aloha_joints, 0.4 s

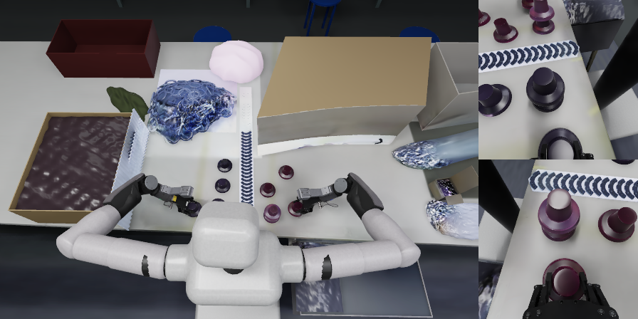R joints 43 79 -73 -92 27 -12 62, 305 -273 58, -8 60 -80, 99 13 0, 42. L joints -50 76 83 -102 -25 -3 -56, 295 213 58, -9 -60 -80, -99 15 0, 41. Camera -112 -23 1326, 46 2 -89, 2 -100 -1
[-0.880, 1.329, 1.443, -1.775, -0.443, -0.053, -0.983, 0.59, 0.753, 1.372, -1.275, -1.609, 0.465, -0.209, 1.089, 0.59]

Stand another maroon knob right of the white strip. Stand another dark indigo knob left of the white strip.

[-0.875, 1.321, 1.447, -1.768, -0.439, -0.056, -0.977, 0.38, 0.746, 1.365, -1.280, -1.602, 0.461, -0.213, 1.082, 0.39]
